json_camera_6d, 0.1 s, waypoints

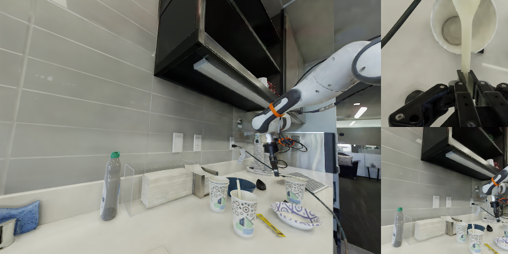R 467 254 674, 11 98 -19, -57 -9 -82, 10. Camera 298, 6 -99 8
{"arm": {"position": [0.467, 0.254, 0.674], "rotation": [0.815, -0.195, -0.546, -0.569, -0.092, -0.817], "gripper": 0.010}}

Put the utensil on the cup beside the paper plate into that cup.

{"arm": {"position": [0.467, 0.241, 0.669], "rotation": [0.830, -0.188, -0.525, -0.548, -0.103, -0.830], "gripper": 0.000}}
